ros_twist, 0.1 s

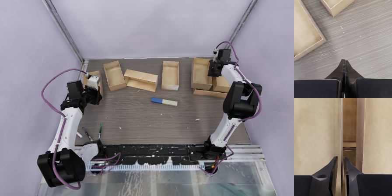R 487 -396 105, 62 -12 -78, -18 -98 2, 13. L 298 305 154, 72 -26 -65, -33 -94 1, 0. Camera -113 16 856, 49 2 -87, 0 -100 -3

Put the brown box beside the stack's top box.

right_twist: {linear: {x: -0.065, y: 0.016, z: 0.115}, angular: {x: 0.01, y: 0.18, z: -0.07}}
right_gripper: {position: 0.018}
left_twist: {linear: {x: 0.000, y: 0.000, z: 0.000}, angular: {x: 0.00, y: 0.00, z: 0.00}}
left_gripper: {position: 0.000}
